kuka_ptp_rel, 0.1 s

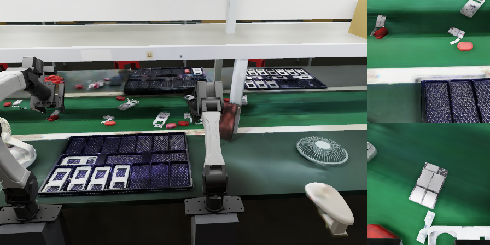R joints -2 141 119 -33 -15 -20, 581 -302 18, 57 24 -79, 38 -92 0, 13. L joints -1 72 71 -41 1 0, 337 302 216, 74 -3 -67, -3 -100 1, 73. Camera -635 -169 677, 88 -5 -48, -6 -100 0

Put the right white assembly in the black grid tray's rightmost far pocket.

R: PTP_REL {A1 0.00, A2 -0.24, A3 -0.53, A4 0.42, A5 0.01, A6 0.00}
R: GRIP(0.0)
